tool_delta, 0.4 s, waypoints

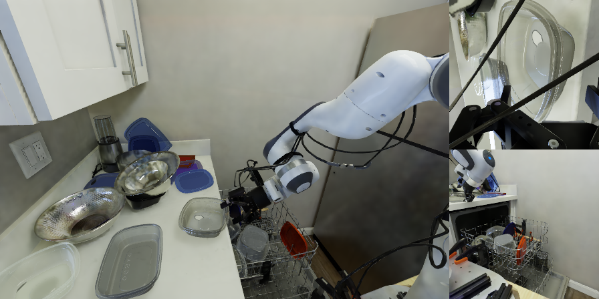R 15 500 516, -87 49 -12, 48 87 7, 87. Camera 551, 1 42 91, 100 -1 0

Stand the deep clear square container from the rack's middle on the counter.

R496503491500500500501
